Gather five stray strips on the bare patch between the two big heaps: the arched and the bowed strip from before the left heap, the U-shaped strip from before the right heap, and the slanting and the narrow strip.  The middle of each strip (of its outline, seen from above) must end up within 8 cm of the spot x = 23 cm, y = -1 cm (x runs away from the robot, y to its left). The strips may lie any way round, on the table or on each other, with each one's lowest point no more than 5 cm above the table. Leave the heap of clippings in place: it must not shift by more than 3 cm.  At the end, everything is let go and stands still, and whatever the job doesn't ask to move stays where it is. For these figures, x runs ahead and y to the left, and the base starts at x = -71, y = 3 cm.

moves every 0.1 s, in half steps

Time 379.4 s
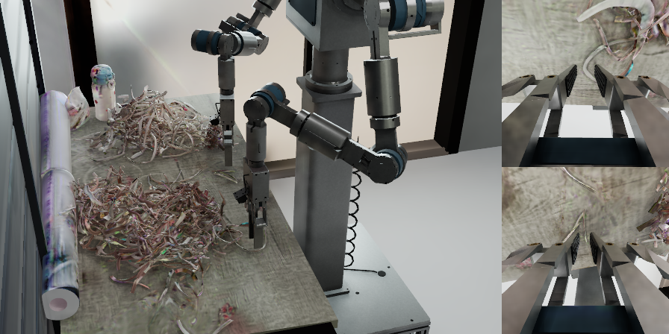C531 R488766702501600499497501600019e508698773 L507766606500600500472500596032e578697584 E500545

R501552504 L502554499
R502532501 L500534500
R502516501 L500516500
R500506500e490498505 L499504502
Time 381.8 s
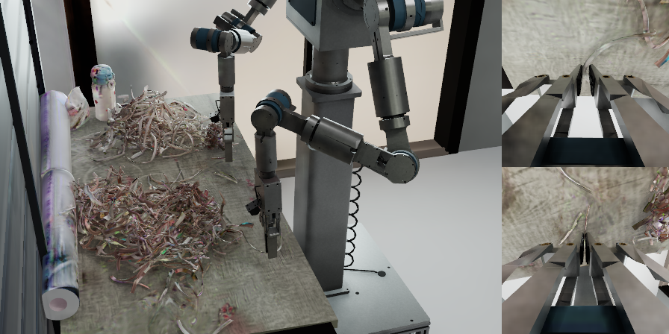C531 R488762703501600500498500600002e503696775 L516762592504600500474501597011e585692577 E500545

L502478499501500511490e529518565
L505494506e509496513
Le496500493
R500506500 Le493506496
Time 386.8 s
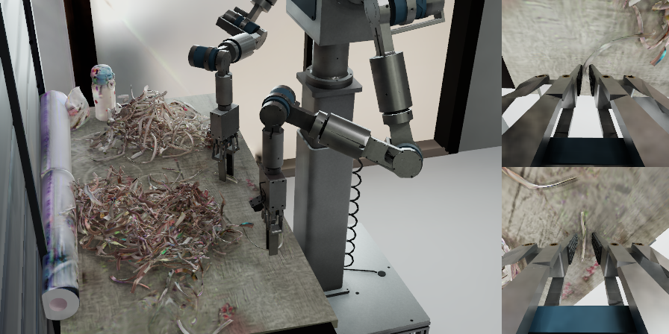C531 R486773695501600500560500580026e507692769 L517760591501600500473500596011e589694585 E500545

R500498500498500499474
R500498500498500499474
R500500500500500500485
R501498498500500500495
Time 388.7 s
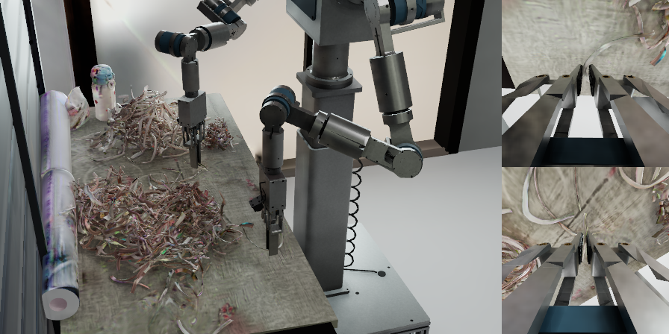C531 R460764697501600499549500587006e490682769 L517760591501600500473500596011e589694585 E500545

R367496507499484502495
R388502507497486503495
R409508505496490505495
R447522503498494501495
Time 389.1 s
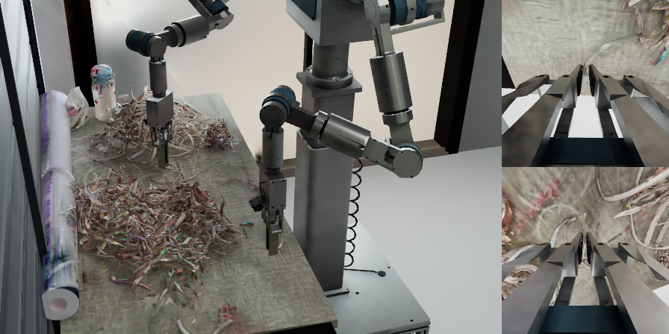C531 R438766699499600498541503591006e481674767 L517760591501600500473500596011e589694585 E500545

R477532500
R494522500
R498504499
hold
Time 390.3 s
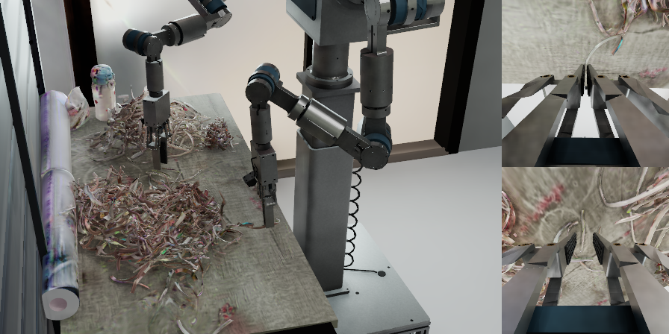C531 R438763700500600497539503592030e480674768 L514755615507600501472501596003e576702611 E500545

R534448556502500499500 L474500634496492507498
R548454585 L466506630499490510498
R554454595e525556580 L459510628500488513498
R557460604e532554582 L447510624500486508498
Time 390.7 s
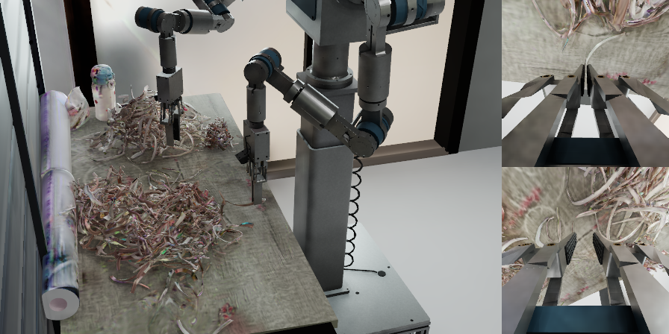C531 R448752716500600498539501592030e482683783 L507757642501600500463500593003e571703627 E500545

R557462604 L438512619499486502497
R557470606 L421510608500486500497
R556478608 L412510603502486501497e411470534
R545484590502502501500 L398508591502486501497e399462518
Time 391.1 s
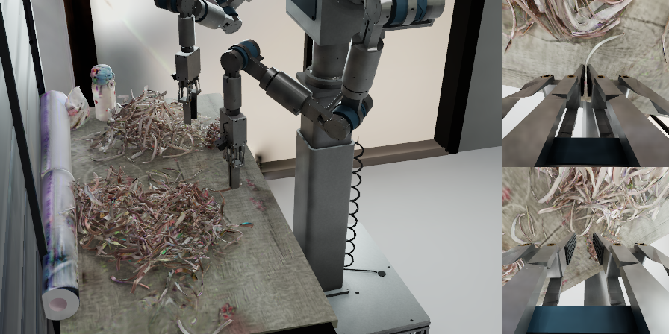C531 R458746735500600498539501592030e487690799 L493760663500600500453500588003e559699639 E500545

R536488571 L392508579500488500497
R518492537 L386506571499486502498
R507498512 L383508564501486502498e371422477
L399512546503490505498e393430467
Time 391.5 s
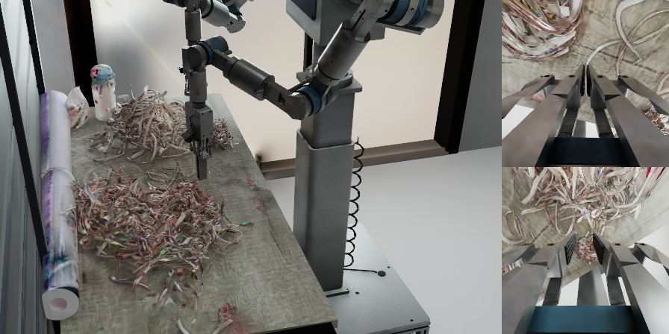C531 R462745745501600500540500592030e490692806 L466763680499600501444499583002e534685641 E500545

L416514532502492507498
L451526519503494505498
L476532510
L495522503e491492489
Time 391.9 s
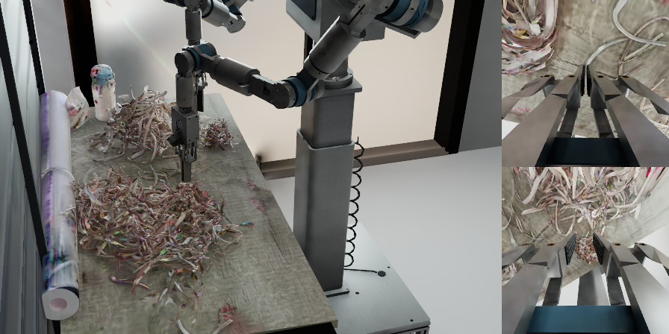C531 R462745745500600500540500592030e490692806 L457768683497600502441496581003e525679639 E500545

L498504499e493494490
hold
hold
hold
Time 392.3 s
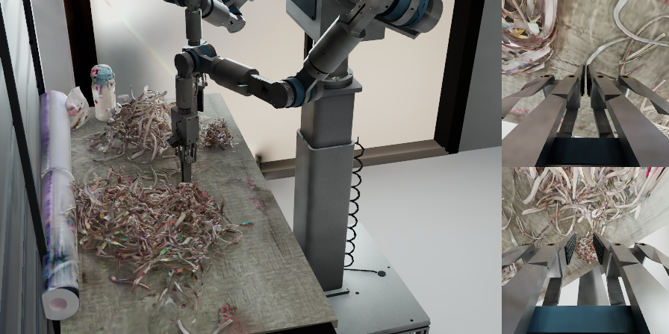C531 R462745745500600500540500592030e490692806 L457768683497600502441496581003e525678638 E500545

L502500501500500500535
L502500501500500500535
L502478499500500500527
L505458497498500499509
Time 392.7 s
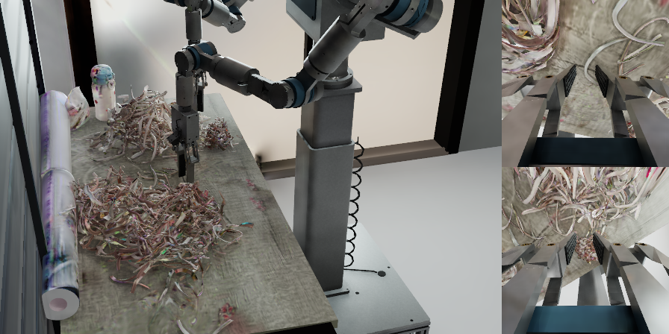C531 R462745745500600500540500592030e489692805 L458766683497600502441497581035e525679637 E500545

R484506468500486500500 L531460486497500497500e500504473
R469514435500472500500 L553468474497500495500e512518460
R455516404500462500500 L584480455
R447520389500458500500 L602488448499500498500
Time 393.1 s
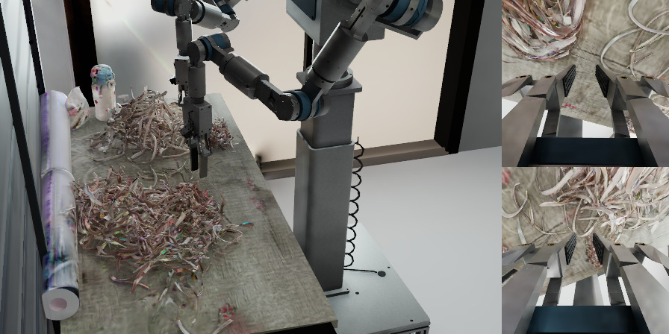C531 R455748731501600500519500598030e484687795 L470759677499600501441499581036e530684629 E500545

R444520382500456500500 L612494445
R446518383500454500500 L612492445
R446518383499454502500 L609492446
R444520382499456504500e495436386 L607492447e597548480
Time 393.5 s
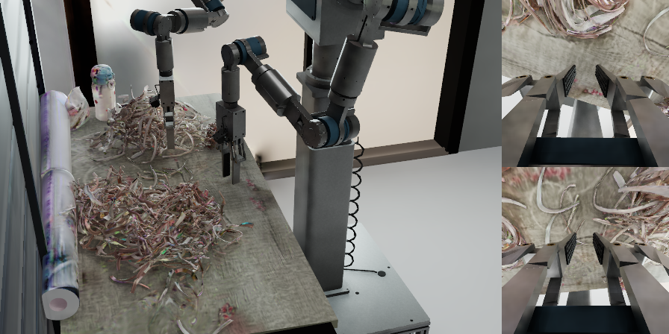C531 R443754706500600500484500599030e477676775 L493756666499600500441499581036e546695618 E500545

R447518381493456509500e510446401 L587494456e590540499
R449518381488456513500 L571496468
R456516402485464516500 L538498484
R467512422485472516500 L512500495e521508521
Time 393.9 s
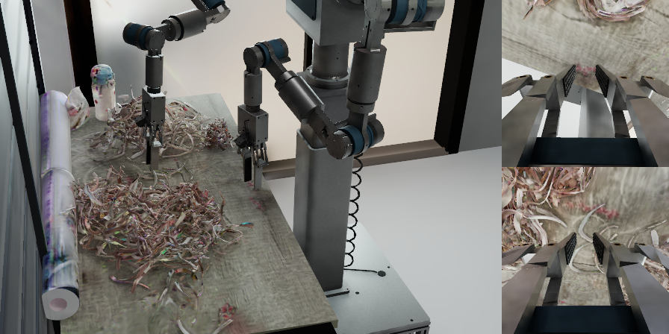C531 R433757683491599490455505589030e479668760 L505756660499600500441500581036e559700617 E500545

R482506461491486510500 Le512506524
R496500491
hold
hold
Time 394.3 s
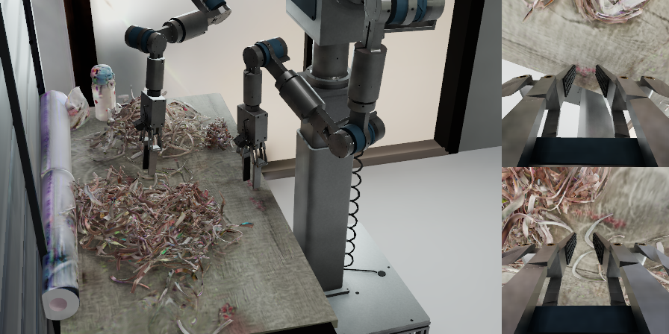C531 R432758679489598487451506587030e480668760 L504755660499600500441499580036e560700619 E500545

hold
hold
R495514503499516498500
R489528503495532496500
R493544502496524499500
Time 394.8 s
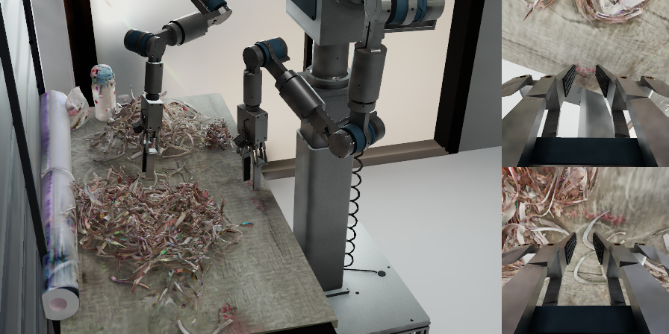C531 R430762681489598487464508593030e480668759 L504755660499600500441499581036e560700619 E500545

R499554502498510499500
R502546499
R502536499
R501522498
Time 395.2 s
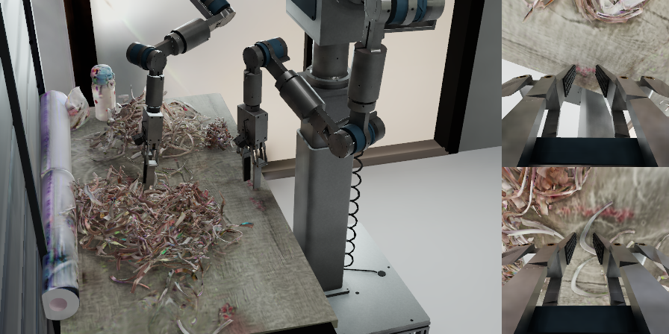C531 R430771681488598487468509594030e483669757 L504755660499600500441499581036e560700619 E500545

R500512500
R500504500
hold
hold
hold
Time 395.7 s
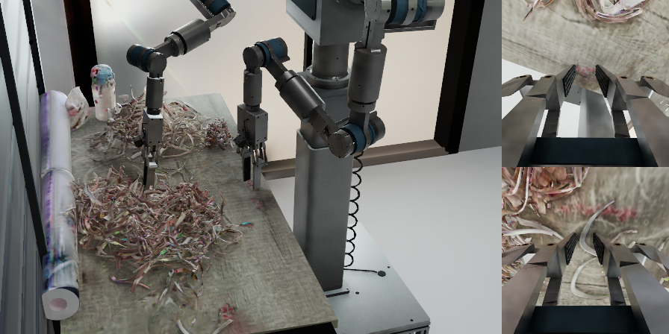C531 R430772681488598486468509594030e483669757 L504755660499600500441499581036e560700619 E500545

R500500500500500500470
R500500500500500500470
R502500501500500500482
R499496502500500500494
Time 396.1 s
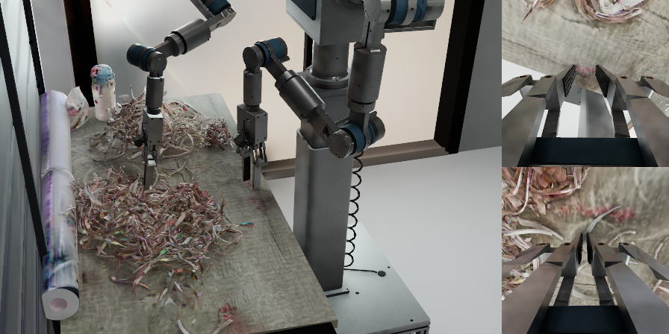C531 R430772681488598486467509594007e483669757 L504755660499600500441499581036e560700619 E500545

R504486501500502500494
R505476497498502499494
R515464498501500498494
R526458503504502495494
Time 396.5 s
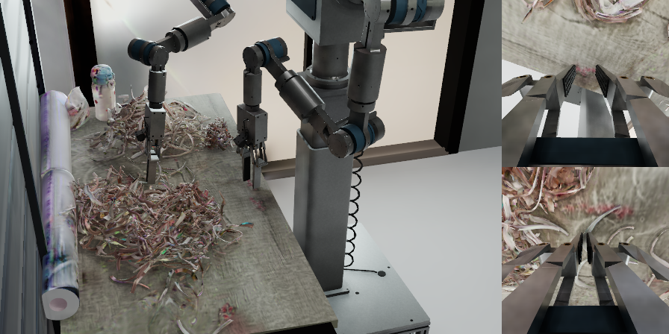C531 R433766681490599487468509594007e482670759 L504755660499600500441499581036e560700619 E500545

R516474501
R502492501
hold
Re507504496
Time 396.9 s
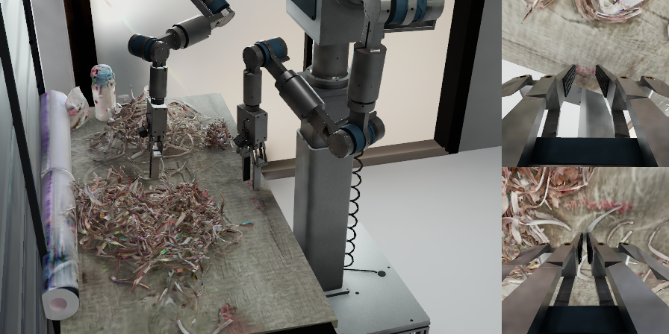C531 R434764680490599487468509594007e482670759 L504755660499600500441499581036e560700619 E500545

Re509504496
hold
hold
hold
hold
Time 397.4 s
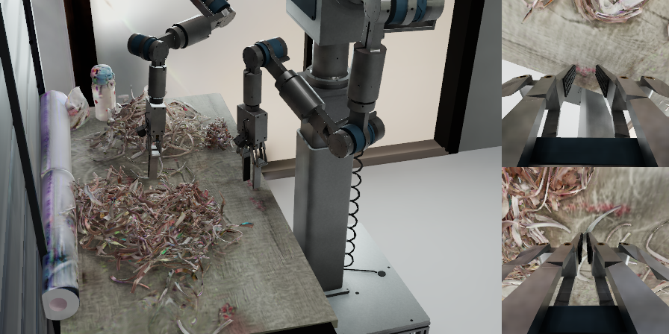C531 R434764681490599487469509595006e483670759 L504755660499600500441499581036e560700619 E500545

R532504505505500497494
R566508509509500492494
R557518504506500493494
R533528501
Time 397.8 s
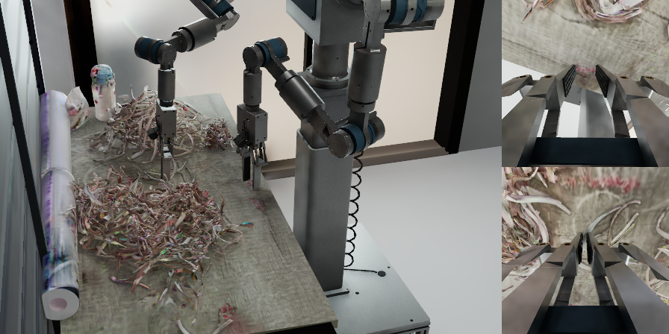C531 R443766682494599491469506595006e486672758 L504755660499600500441499581036e560700619 E500545

R515518500
R504504501
hold
hold
hold
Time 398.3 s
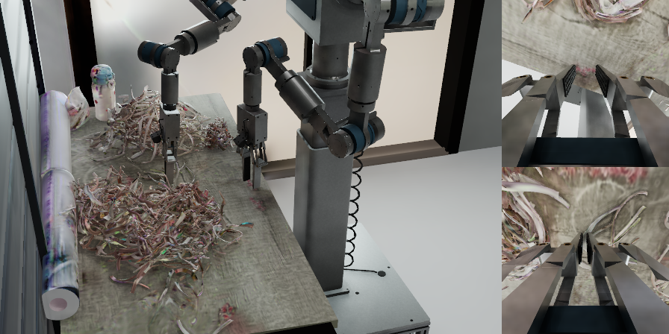C531 R445768682494599492469506595006e487673758 L504755660499600500441499581036e560700619 E500545

R500500500502500501532
R500500500502500501532
R503472503502500499525
R507446510503500497507
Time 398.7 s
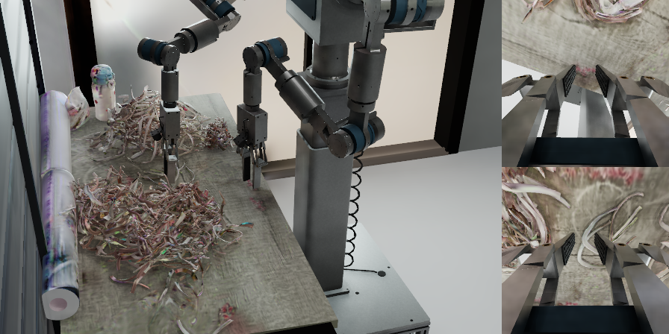C531 R446764682495600493469505595036e486673759 L504755660499600500441499581036e560700619 E500545

R533448545509500492500
R558460579515500490500
R560474582510500493500
R554482574506500495500
